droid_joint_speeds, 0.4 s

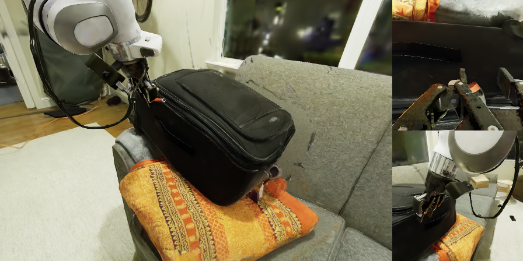R joints 15 26 6 -123 17 175 4, 627 236 376, 36 24 -90, -3 97 24, 44. Camera 325 -311 593, 61 63 -47, 73 -68 4

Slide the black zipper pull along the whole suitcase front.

[0.01, -0.03, -0.02, 0.03, -0.02, -0.07, 0.01, 0.50]
